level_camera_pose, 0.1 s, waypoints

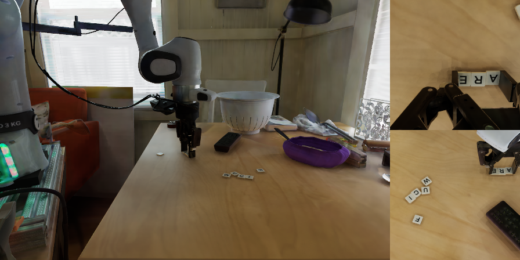R -25 279 751, 0 100 0, -45 0 89, 55. Camera 291, 0 26 96, 100 1 0
R494570438500600500455500589055

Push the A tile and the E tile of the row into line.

R494570437500600500454500589054
